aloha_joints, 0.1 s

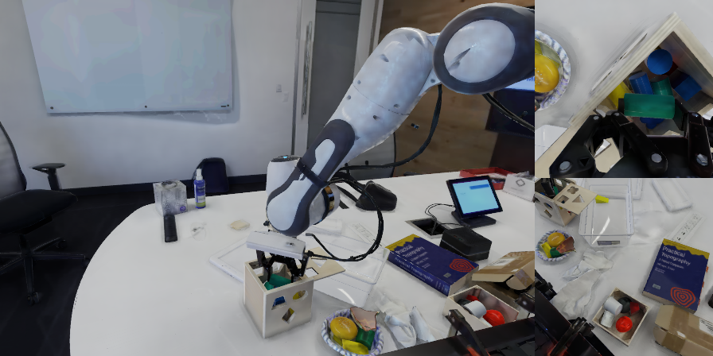R joints 43 47 -7 -107 9 152 67, 492 364 112, -2 -1 -100, 61 79 -2, 61. Camera -147 609 661, 90 -28 -35, -29 -96 3
[0.758, 0.814, -0.119, -1.870, 0.154, 2.654, 1.167, 0.69]

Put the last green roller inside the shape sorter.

[0.749, 0.847, -0.107, -1.840, 0.169, 2.678, 1.170, 0.24]
